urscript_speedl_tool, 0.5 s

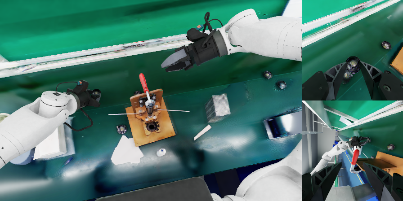R 53 558 321, -90 37 -25, 30 91 28, 57. L -247 815 343, 27 79 54, 90 -1 -43, 42. Camera 888, 0 93 36, 100 0 0

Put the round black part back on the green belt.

speedl(in_tool([0.000, 0.000, 0.000, 0.00, 0.00, 0.00]), a=5) # right
rq_move(91) # right
speedl(in_tool([0.025, -0.030, 0.112, 0.02, -0.03, 0.00]), a=5) # left
rq_move(168) # left
